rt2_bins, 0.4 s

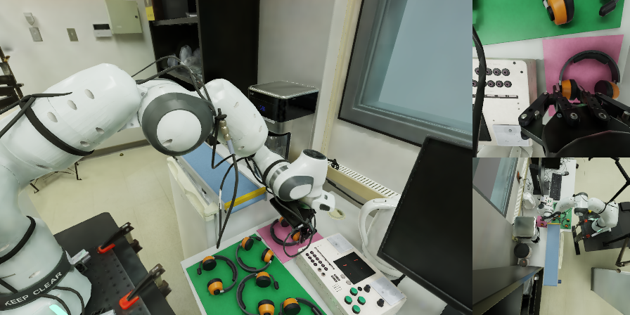R 665 -222 31, -1 0 -100, 30 95 0, 35. Camera 106 -503 697, 59 64 -50, 73 -68 -1

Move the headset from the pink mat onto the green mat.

0 116 129 185 128 128 128 254
